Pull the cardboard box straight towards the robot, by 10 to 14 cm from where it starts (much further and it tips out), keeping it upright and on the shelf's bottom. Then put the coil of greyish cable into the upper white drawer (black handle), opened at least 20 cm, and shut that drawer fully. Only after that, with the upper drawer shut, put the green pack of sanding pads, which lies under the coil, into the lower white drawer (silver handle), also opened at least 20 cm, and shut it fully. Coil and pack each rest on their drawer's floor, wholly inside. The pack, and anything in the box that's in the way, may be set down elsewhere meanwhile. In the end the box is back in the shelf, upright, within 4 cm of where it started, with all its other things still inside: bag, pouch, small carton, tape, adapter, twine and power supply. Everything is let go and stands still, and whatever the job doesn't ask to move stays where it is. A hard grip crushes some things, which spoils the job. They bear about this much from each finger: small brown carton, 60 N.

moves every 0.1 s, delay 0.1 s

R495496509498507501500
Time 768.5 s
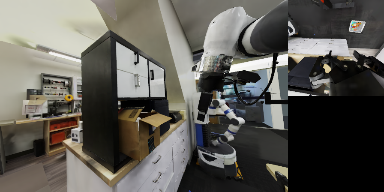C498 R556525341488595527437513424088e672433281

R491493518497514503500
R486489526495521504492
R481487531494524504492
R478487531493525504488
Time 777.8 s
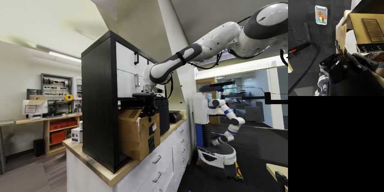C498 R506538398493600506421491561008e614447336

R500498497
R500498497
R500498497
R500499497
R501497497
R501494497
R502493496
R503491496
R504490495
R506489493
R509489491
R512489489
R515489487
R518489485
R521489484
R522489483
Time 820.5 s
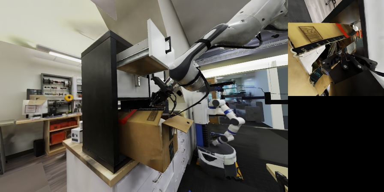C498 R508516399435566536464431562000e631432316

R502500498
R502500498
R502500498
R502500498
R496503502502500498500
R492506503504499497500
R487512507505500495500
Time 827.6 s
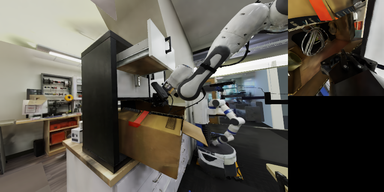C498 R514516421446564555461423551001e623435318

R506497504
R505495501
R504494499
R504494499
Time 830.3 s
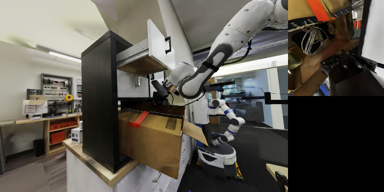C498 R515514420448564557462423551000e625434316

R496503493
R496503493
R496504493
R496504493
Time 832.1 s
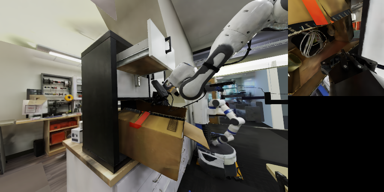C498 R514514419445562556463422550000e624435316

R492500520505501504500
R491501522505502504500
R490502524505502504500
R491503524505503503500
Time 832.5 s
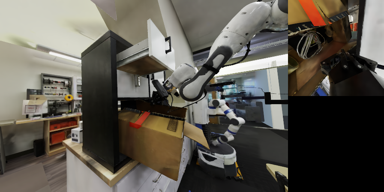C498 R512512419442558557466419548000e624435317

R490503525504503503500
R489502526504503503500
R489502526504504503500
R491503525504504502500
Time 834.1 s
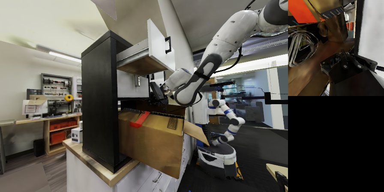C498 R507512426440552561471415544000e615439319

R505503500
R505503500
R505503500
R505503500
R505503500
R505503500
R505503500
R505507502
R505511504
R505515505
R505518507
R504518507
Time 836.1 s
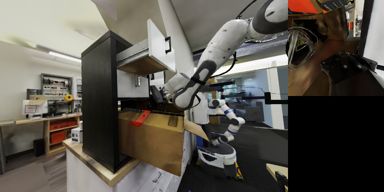C498 R507517432440551562472414543001e612442324

R488507501497499498500
R486508499497499497500
R485509496497498497500
R485509494498498497500
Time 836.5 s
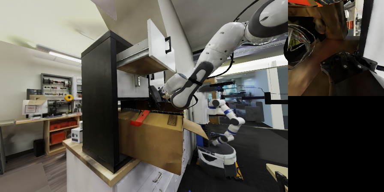C498 R506516435441551562473414544000e612443326

R486510494498498497500
R486511494498498497500
R486511493498498497500
R489511491498498497500
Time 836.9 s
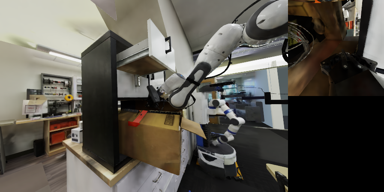C498 R504516437441551562472415544000e611445327

R491511490498498497500
R492511488498498497500
R493511487497498497500
R493511487497498497500
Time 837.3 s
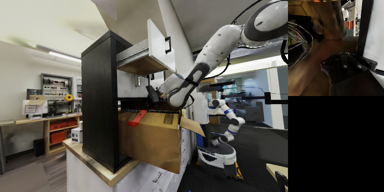C498 R503515438441551563472414544000e610445328

R493511487497498497500
R495511487497498497500
R497511488498499498500
R500509492
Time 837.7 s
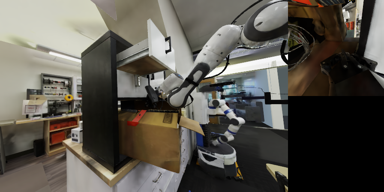C498 R501516437441552561470415544001e610445328

R502509494
R503508495
R503508495
R503508495
R503508495
R503508495
R503508496
R503508496
R503508496
R503508496
R503508496
R503505498500499498500
R503502500502497497500
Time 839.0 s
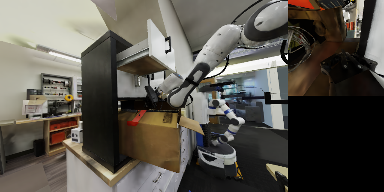C498 R500516436440553561470415544001e610445328

R504500502504496496500
R504497504505496495500
R505496505508494493500
R505496505509492491500
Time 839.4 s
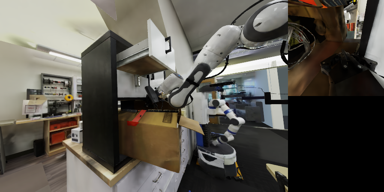C498 R501516436440553561466415540001e611445329

R505496505511491489500
R506496505512491489500
R505496504512490488500
R505496504512490488500
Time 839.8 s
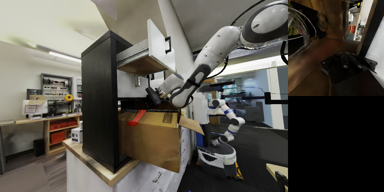C498 R502516438441553561455416529001e611445330

R507496504511491489500
R508495503510492491500
R510494499508494494500
R512496496506496497500
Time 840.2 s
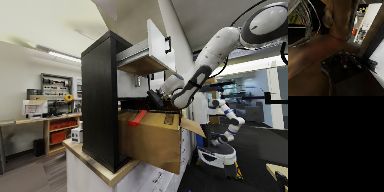C498 R504518439442554561444419519001e612445331

R515497494504497498500
R517499491503497499500
R517498490503497499500
R518496490503497499500
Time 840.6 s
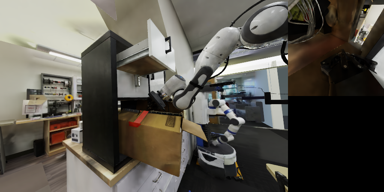C498 R506521439443555561442420517001e611445330

R518495491503497499500
R515492492502498500500
R515491492
R516490492
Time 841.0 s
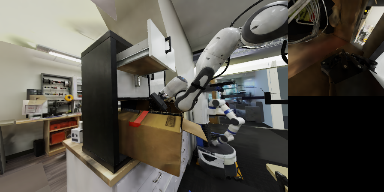C498 R508523437443555560441421516000e611445329

R518491492
R519491492502498500500
R517489493
R515487493
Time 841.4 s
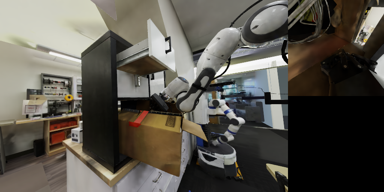C498 R510525437442555560440421515000e611445329

R514486494
R514485494
R513485495
R513485495
R512485495
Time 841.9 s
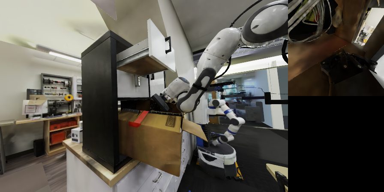C498 R511525436442555560440421514000e612445329

R510487497
R507489498
R504491500
R502493501
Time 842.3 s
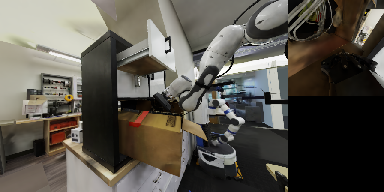C498 R513523435442555560440421514000e614443328

R501494502
R500495502
R500495502
R500496502
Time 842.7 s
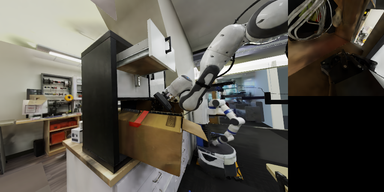C498 R514522435442555560440421513000e614442327

R500496502
R500497502
R500497502
R500498502
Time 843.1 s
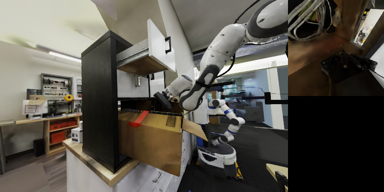C498 R514522435442555560440421513000e614442327

R498500499
R496502497
R496503497
R496503497
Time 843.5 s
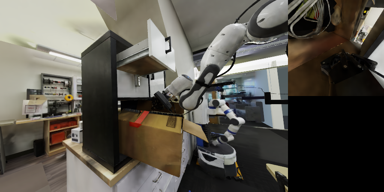C498 R515521436442554561440421513000e615442327

R496503497
R497503498
R498503498
R498503499
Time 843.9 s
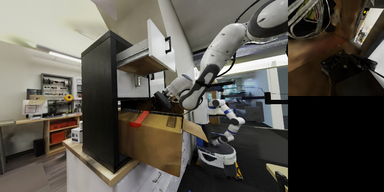C498 R514521435442554561441421513000e615442327

R498503499
R509506493498501494500
R520509488496503488500
R531511482493504485500
R540508479491504484500
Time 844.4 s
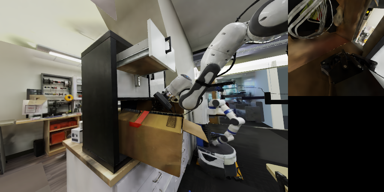C498 R515522435444557560438423514000e615442326

R546505477490503485500
R549504476489502486500
R550504477488501487500
R549504478488500487500
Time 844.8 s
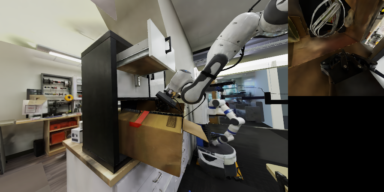C498 R526526429458571556426437524000e624436323

R546503478488499489500
R543503476488499491500
R541502475488498494514
R539501474488497495507
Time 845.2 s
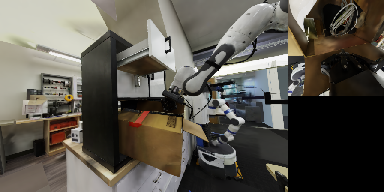C498 R537529425466581547420449530000e633433320

R538500473488497496510
R538498473488497496500
R538497473488497497509
R538497474488497497505
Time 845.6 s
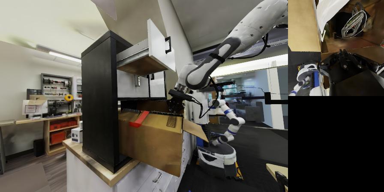C498 R550532417470589534416459535012e641430317

R536496475488497498515
R532495478488498499511
R527494482490499500510
R519493488493500500500
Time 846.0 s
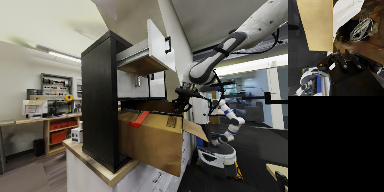C498 R559533410472594520413466537027e648429314

R516493490495500500511
R514494491495500500511
R514494492495500500510
R514494493496500501500
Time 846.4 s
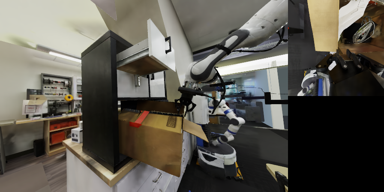C498 R563533407473595514413470538038e651429313

R513493494496500501500
R513493494496501501500
R513492494496501500500
R511492495497501500500
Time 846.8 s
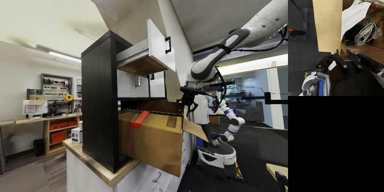C498 R566533405473596509412472539038e653429313

R509492497
R506492499
R506493500
R505493500
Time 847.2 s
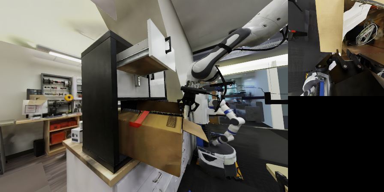C498 R567533404474596508412473539038e654429312

R505493500
R504495500
R502497500
hold
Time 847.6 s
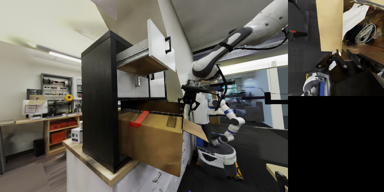C498 R568531404473596507413472540038e655429312

hold
R500502501
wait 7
R497507498
R494512494502501498500
R491518492502501498500
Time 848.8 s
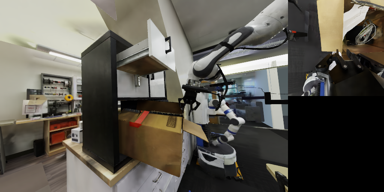C498 R568531404473596507413472540038e656429311

R488521492502501498500
R488523495
R489524500
R492518503
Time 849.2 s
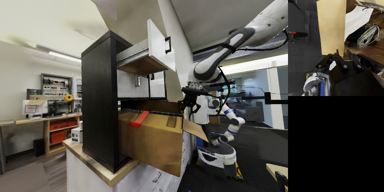C498 R567536401474596508412473540038e655429311

R492517504
R491516504501501499500
R491515504
R491513503
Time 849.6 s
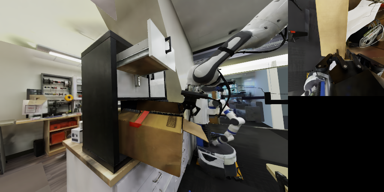C498 R566540401476597509412474539038e652429313

R491513503
R491513502
R491514502
R490515502
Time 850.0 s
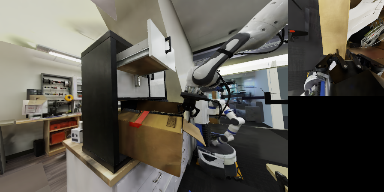C498 R566542401477597510412475539038e650429314

R491514502500501501462
R491512501500501501462
R492510501499501501464
R496510499498502500479
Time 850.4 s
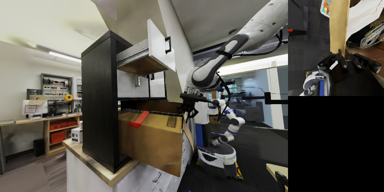C498 R564543402476596512412473538016e649429314

R501512497496502499491
R501512497497502499491
R501511497497502499491
R501511497497501499491
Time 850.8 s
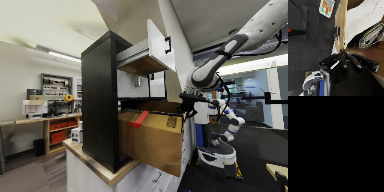C498 R563543403475596512412472539010e648429314

R501511497497501499491
R501511498497501499491
R501511498
R501511498
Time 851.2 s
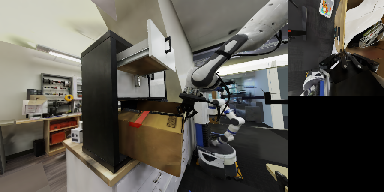C498 R563543403475596512412472539010e648429314

R501511498
R501511498
R501511498
R501511498
R501511498
R501511498
R501511498
R501511498
R501511498
R501511498
R501511498
R501511498
R500507499
R499503500499500499491
R497497502500500500491
R496492504
R494488505
R491485507
R489481509
R487478511
